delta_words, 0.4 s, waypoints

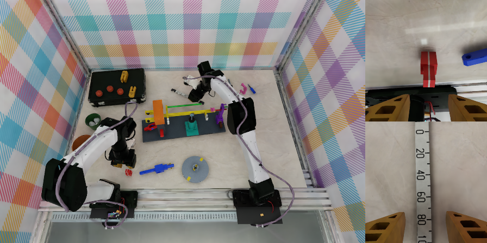R 46 930 699, -43 87 23, 48 1 87, 38. L -255 875 285, -3 97 -26, 100 0 -10, 35. Camera 960, -1 87 50, 100 1 0

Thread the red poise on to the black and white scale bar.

R left 9 down 13 away 8 tipaway 1 open 1 L open 1
